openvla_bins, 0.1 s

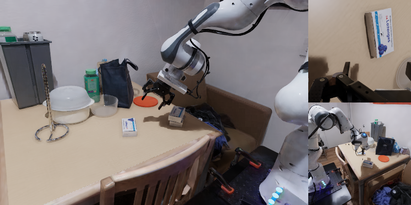R -18 10 937, -54 79 30, -84 -50 -20, 87. Camera 522, 7 -91 -41

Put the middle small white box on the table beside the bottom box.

141 127 136 126 143 117 254
